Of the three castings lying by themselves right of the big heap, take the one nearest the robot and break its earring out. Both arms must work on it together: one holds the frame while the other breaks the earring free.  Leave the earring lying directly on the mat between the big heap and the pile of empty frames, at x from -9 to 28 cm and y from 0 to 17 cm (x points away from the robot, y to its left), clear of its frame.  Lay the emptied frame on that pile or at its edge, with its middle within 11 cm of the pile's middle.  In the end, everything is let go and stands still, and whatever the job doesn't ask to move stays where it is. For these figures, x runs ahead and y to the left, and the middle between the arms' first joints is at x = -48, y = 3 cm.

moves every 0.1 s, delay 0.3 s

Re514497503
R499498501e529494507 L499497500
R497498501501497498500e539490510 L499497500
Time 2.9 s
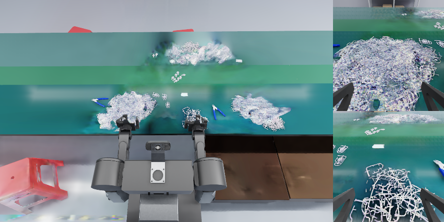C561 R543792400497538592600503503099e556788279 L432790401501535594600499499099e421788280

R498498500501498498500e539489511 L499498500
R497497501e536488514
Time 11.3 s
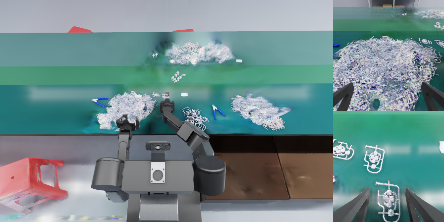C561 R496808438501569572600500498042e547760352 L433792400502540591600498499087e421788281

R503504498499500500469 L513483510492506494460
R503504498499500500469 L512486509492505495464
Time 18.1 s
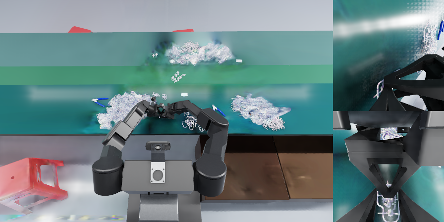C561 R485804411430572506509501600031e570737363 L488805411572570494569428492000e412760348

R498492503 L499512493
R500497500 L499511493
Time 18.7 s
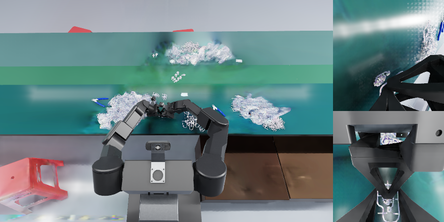C561 R485802411429570506509501600031e570737363 L488805411572570494569428492000e412760348

R504511496 L487469507
R507515495499500496490 L484463506
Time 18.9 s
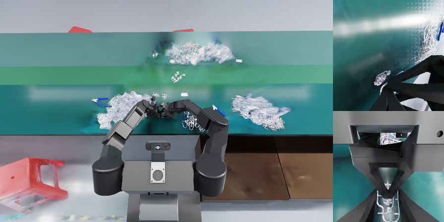C561 R484800412427568506509501600031e570737363 L486803411570571493570429494000e411759349

R507516495498500496490 L483458504503500499500
R507516495498500496490 L493466505504501498500e482483506
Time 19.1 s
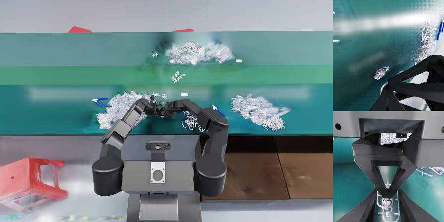C561 R483799412426567507509500600031e570737363 L484800412569572491572430496000e409757349

R507516496498501496490 L491468504504501498500e480480506
R507516496498501496490 L481471503502502501500
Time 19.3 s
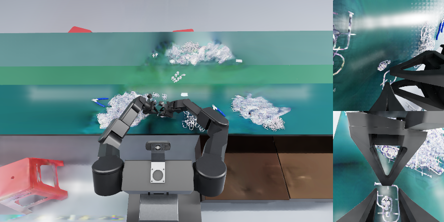C561 R483799412426567507509500600031e570737363 L479795412569572492572431497000e406755350

R506514495 L482473501
R519505495 L489480503502500499540
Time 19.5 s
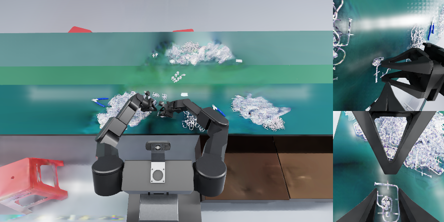C561 R483799412427568507509500600031e570737363 L478789414570571493571429496000e402752350

R532498494499503498490 L496486500502501499540e488486503
R540491494499504499490 L496488500502501499540e488484503
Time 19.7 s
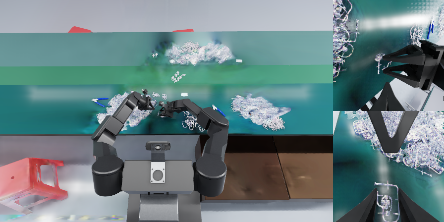C561 R483800412427568507509500600031e570737363 L473785414569572493572430496000e399749351

R541492493500505500490 L493491502503501502522
R535491492500506501490 L501494500501501500508
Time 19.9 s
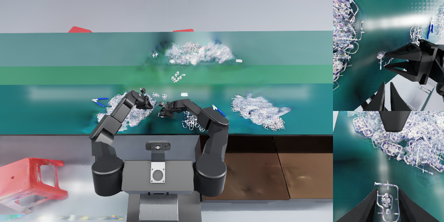C561 R487800411429570507510500599031e574736361 L472783414572569492569428497028e396747351

R533493489499506502490 L506495498
R536495490499506501490 L507494498
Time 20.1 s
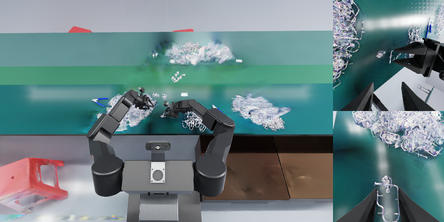C561 R496798412430570510514499599031e580735358 L469782415570571494571430496047e395745351

R538496492500507501490 L506494499e496489505
R537495492500507501490 L506494499e496488505
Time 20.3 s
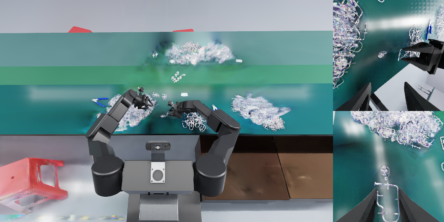C561 R502797410430570513518500598031e586734355 L469782415570572494572430496049e394745351

R537497491499507500490 L499497501502502501500
R537498491499507500490
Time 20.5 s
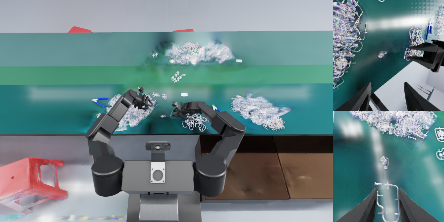C561 R510796410430570517523500597031e592733351 L471781414571570493570428497049e394743352

R536498492500507501490
R538499492500507501490 Le495491502
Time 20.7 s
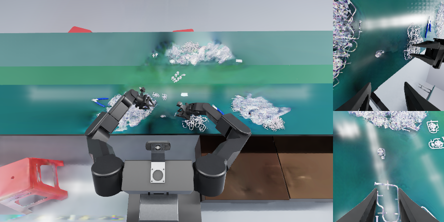C561 R517795409431570520528500596031e597732347 L471781414570571493571430494049e394742353

R538500491499507500490 Le495490503
R538500492499507500490 L496502500
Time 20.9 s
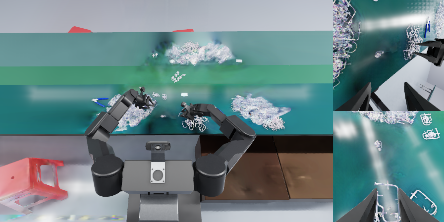C561 R524795408432570524533500594031e602731343 L471780414570571493571430494049e394742353

R533503493500506501490 L501498501
R527506493500506500490 L502498501
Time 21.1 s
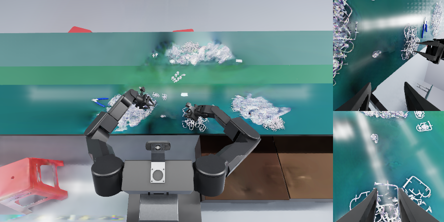C561 R531795407434570527537500593031e606730339 L471781414570571492570429494049e393741353

R523508494499505500490 L501498501
R518506494499503500490
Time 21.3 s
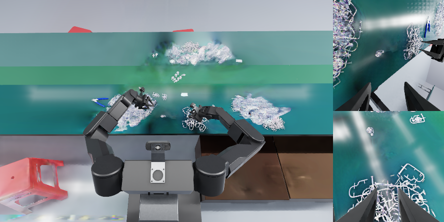C561 R538795406434569530541500591031e609729336 L470781414570571493571429494049e393740353

R517505496499503499490
R517505497500503499490 Le497493502
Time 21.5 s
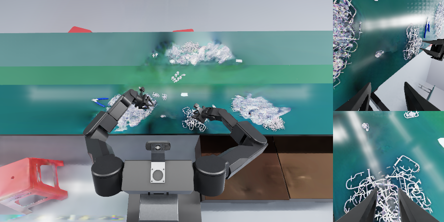C561 R542797405435569532545500590031e610728334 L471780414571570493570429494049e393740353

R514505497 Le497492502
R510507498 L497501501
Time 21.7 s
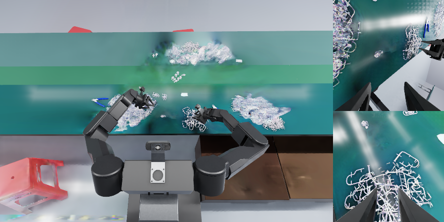C561 R543797405435569532545501589031e611728333 L471780414571570493570429494049e393739354

R507509499
R507511499
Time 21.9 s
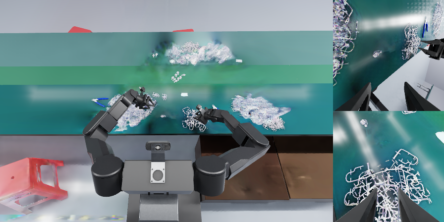C561 R545797404435569533546500589031e612728332 L471780414571570492570429494049e392738354

R506511499 L502501499
R504510499
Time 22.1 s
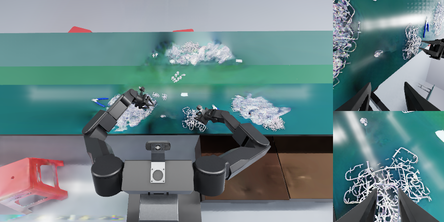C561 R545798404435569533546500589031e612728332 L471780414571570493570429494049e392738354

R503510499
R501508498
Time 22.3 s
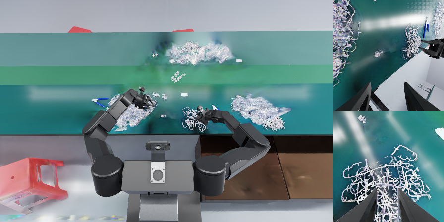C561 R546799404436569534547500588031e612728332 L471780414571570493570429494049e392738354

R500507498 Le498495502
R499505498499501500517 Le498495502
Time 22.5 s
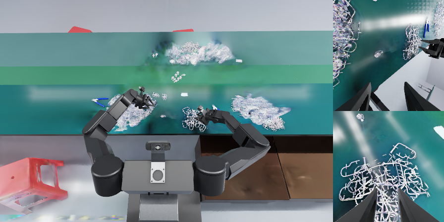C561 R547800405436569534547499588031e612729331 L471780414570571493570429494049e392738354

R499505498499501500517 L497500501
R498505497499500500516 L497498501
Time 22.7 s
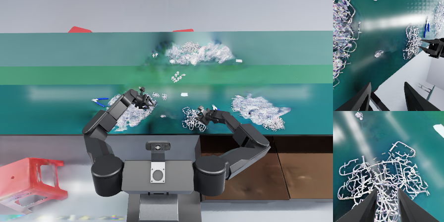C561 R548800405437569535547499588031e612729331 L472780414571570492569428494049e392737354

R498504498
R498503499
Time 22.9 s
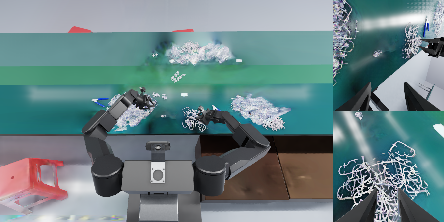C561 R548800405437569535548499588044e612729331 L471780414571570492570429494049e392737354

R498502499
R499502500
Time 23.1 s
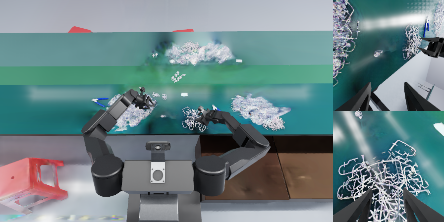C561 R548801404437569535548500588047e612729331 L471780414571570492570429494049e392737354

hold
hold
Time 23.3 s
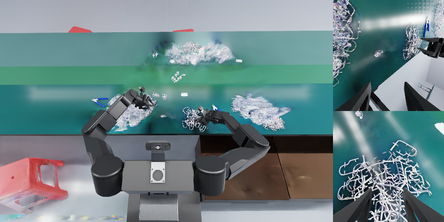C561 R547801404437569534547500588047e612729331 L471780414571570493570429494049e391737354

hold
hold
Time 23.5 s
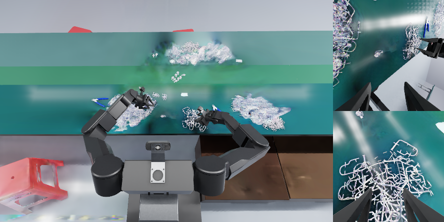C561 R547801404437569534548500588047e612729331 L471780414571570493570429494049e391736354

R504483499
R507466497
R514453493
R526450491503500501500
R521468494
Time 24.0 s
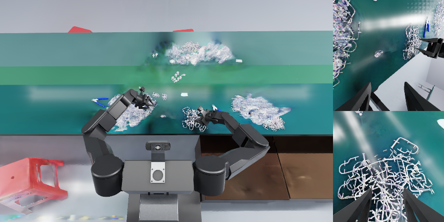C561 R547800403437571532548503588047e613728330 L471780414571570493570429494049e391736354

R508484497
R498492499
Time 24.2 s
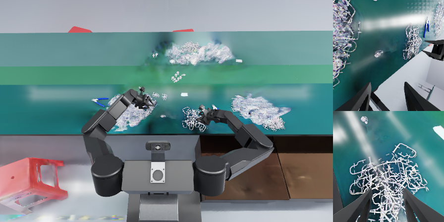C561 R552791401437570533548502588047e616724327 L471780414571570493570429494049e391736354

R496492499
R497493500
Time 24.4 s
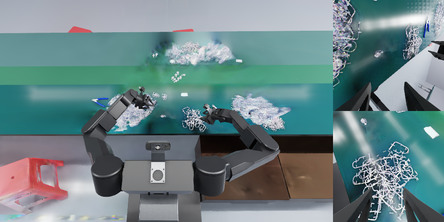C561 R555789401438570534549501587047e618721325 L471780414571570493570429494049e391736354

R497493500
R498494500
